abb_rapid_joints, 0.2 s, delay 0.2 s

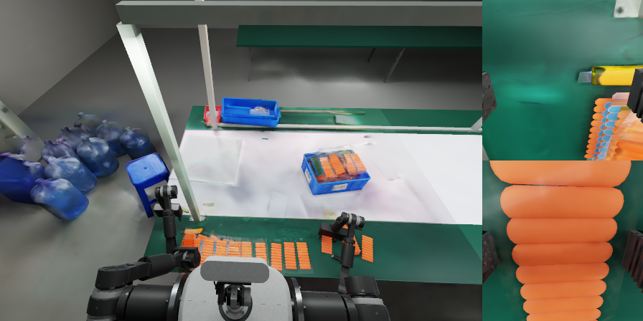R joints -86 68 111 -105 21 116 0, 427 -530 12, 0 0 -100, -26 -97 1, 80. L joints -114 -108 86 -106 21 129 9, 472 419 118, -3 -2 -100, 1 -100 2, 80. Camera -81 -24 1310, 66 3 -75, 4 -100 -1
T_ROB_R: MoveAbsJ [-85.8,68.2,111.5,-105.1,20.5,115.9,-0.1], vmax, fine, tool0;
T_ROB_R: g_MoveTo 80.0;
T_ROB_L: MoveAbsJ [-113.9,-108.1,86.4,-105.7,21.5,129.2,8.8], vmax, fine, tool0;
T_ROB_L: g_MoveTo 80.0;

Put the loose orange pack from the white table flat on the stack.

T_ROB_R: MoveAbsJ [-85.9,68.2,111.3,-105.0,20.8,115.6,0.0], vmax, fine, tool0;
T_ROB_R: g_MoveTo 24.1;
